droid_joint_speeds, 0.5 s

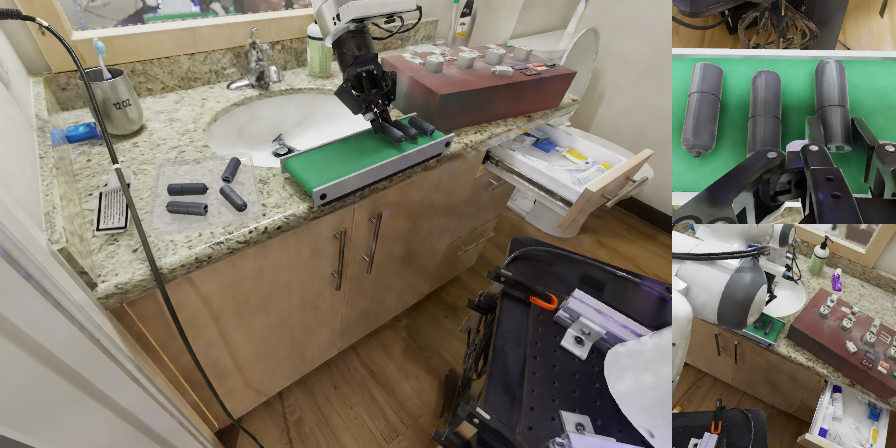R joints -28 46 3 -74 -1 76 0, 235 482 66, -31 -62 -72, -89 45 -1, 21. Camera -309 314 354, 65 30 -70, 45 -89 4

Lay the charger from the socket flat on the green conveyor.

[0.00, 0.00, 0.00, 0.00, 0.00, 0.00, 0.00, 1.00]
